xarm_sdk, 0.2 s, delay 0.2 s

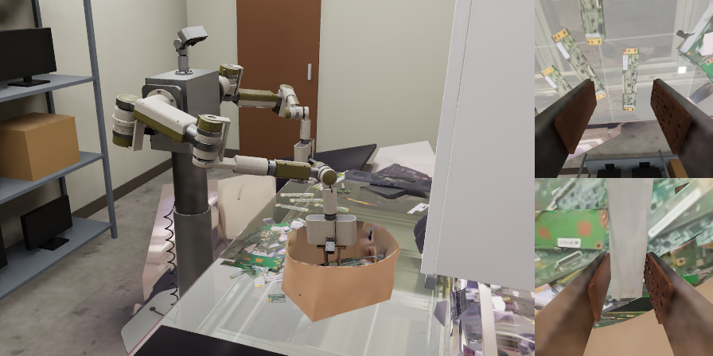R 667 -302 102, 9 0 -100, -99 -12 -9, 30. L 383 331 145, -2 0 -100, -8 -100 0, 50. Camera 950 -1676 906, -32 88 -34, 94 34 0
right.set_servo_cartesian([667.1, -301.9, 102.4, -175.1, -0.5, -82.9])
right.set_gripper_position(305)
left.set_servo_cartesian([383.0, 330.7, 145.1, 180.0, 1.1, -4.7])
left.set_gripper_position(508)

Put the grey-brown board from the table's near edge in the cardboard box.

right.set_servo_cartesian([667.1, -302.0, 100.5, -175.1, -0.5, -82.5])
right.set_gripper_position(518)
left.set_servo_cartesian([382.9, 330.7, 145.1, 180.0, 1.0, -4.8])
left.set_gripper_position(509)
